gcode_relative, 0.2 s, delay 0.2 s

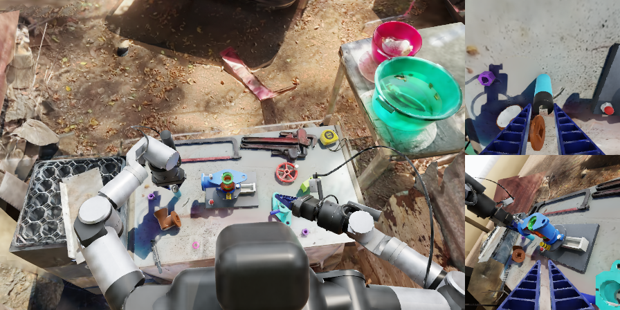R 342 -148 202, 58 75 -33, 41 -61 -67, 12. L 442 239 91, 0 0 -100, 10 -99 0, 32. Camera 18 17 1204, 44 -1 -90, -6 -100 -2

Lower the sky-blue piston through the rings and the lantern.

T1 G91 G1 X0.0 Y0.0 Z0.0 A0.0 B0.0 C0.0 S11.5
T2 G91 G1 X-0.6 Y0.1 Z10.0 A0.1 B0.1 C0.0 S14.2
